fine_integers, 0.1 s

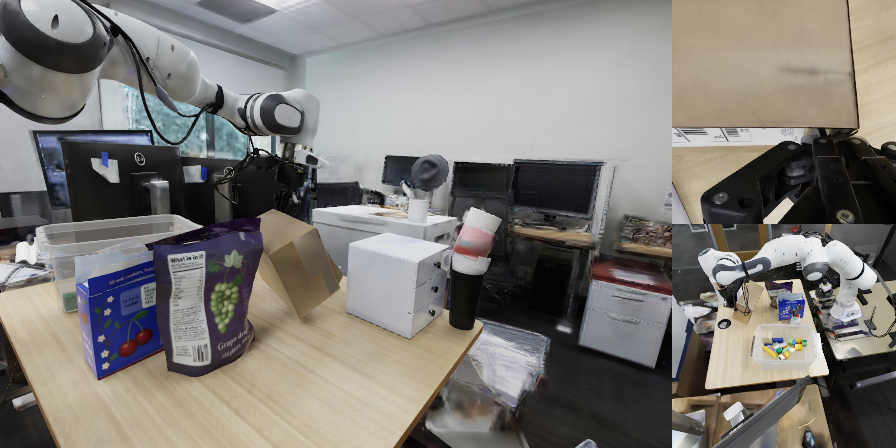R 722 -3 156, -18 7 -98, 41 91 -1, 7. Camera 126 -591 351, 80 56 -21, 58 -82 4
72236,-339,15585,-6161,-28870,-484,705

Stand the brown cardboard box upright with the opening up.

75250,1602,15681,-8165,-29389,-315,4
